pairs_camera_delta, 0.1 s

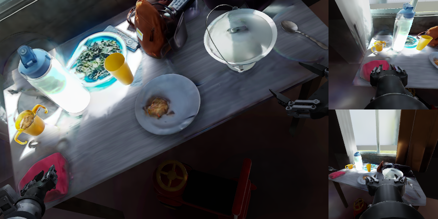R 267 -71 638, -50 -50 71, 75 -66 7, 90. L -353 183 883, -12 -32 94, 87 -48 -5, 38. Camera 844, -27 -42 -87

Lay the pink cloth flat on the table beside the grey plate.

L: position x=-3 y=-2 z=+19 rotation rx=-1.9 ry=+0.2 rz=-0.7 grip=-5
